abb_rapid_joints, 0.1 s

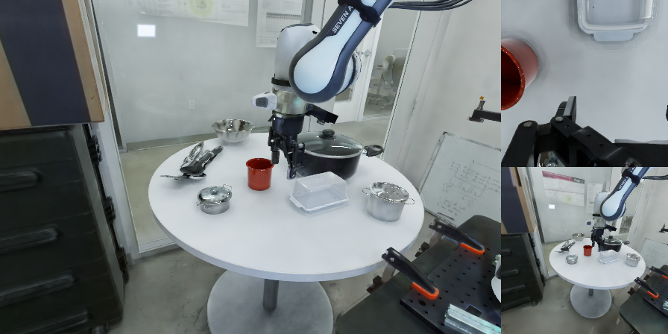R joints -7 18 19 -134 -13 152 -55, 506 126 129, 2 0 -100, -98 20 -2, 82. Camera 34 548 449, 74 -50 -44, -55 -83 2
MoveAbsJ [-6.8,17.9,19.4,-134.3,-12.6,152.2,-55.1], vmax, fine, tool0;
g_MoveTo 81.7;

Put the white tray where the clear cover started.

MoveAbsJ [-7.8,17.7,19.8,-134.2,-11.8,150.5,-57.3], vmax, fine, tool0;
g_MoveTo 82.0;
